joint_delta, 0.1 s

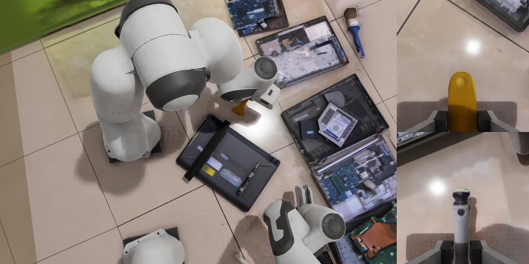R joints -16 31 17 -132 -27 161 78, 514 -186 43, 2 0 -100, -14 -99 -1, 15. L joints 9 16 -2 -149 5 164 1, 426 280 78, -1 1 -100, 72 -69 -2, 26. Camera 178 21 1123, 3 15 -99, 98 -22 0

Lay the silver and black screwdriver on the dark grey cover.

R475437552443517476454485 L546437490405487538575489
